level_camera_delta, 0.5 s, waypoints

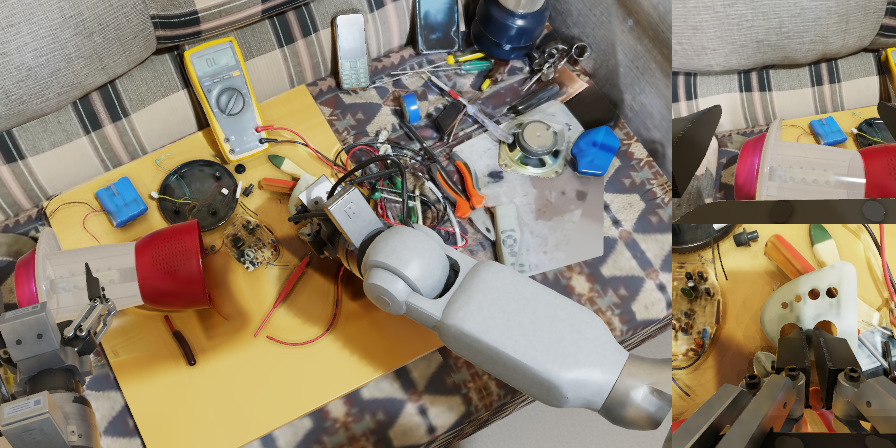R -35 1043 469, -38 73 57, 76 -11 64, 8. L -331 838 295, -30 30 90, 95 2 31, 98. Camera 1076, 0 92 39, 100 0 0

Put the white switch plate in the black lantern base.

R390485517478469487492
